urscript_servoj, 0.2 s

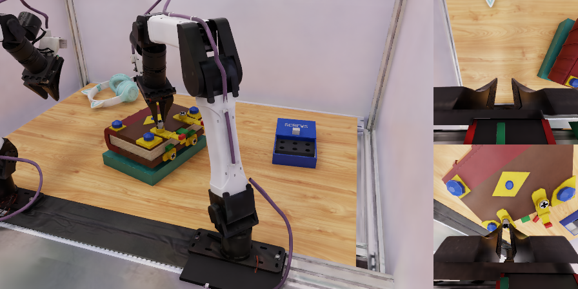R joints 49 106 100 -67 2 5, 250 -21 165, 21 19 -96, 69 -72 1, 16. L joints 6 63 59 -50 4 5, 263 324 181, 58 -1 -82, -1 -100 0, 35. Camera -556 -440 623, 81 26 -52, 30 -95 0
servoj([0.8639, 1.8517, 1.7416, -1.1723, 0.0295, 0.0906]) # right
rq_move(210) # right
servoj([0.1063, 1.1050, 1.0349, -0.8801, 0.0620, 0.0937]) # left
rq_move(157) # left

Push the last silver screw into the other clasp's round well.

servoj([0.8745, 1.8527, 1.7337, -1.1690, 0.0358, 0.0905]) # right
rq_move(255) # right
rq_move(154) # left
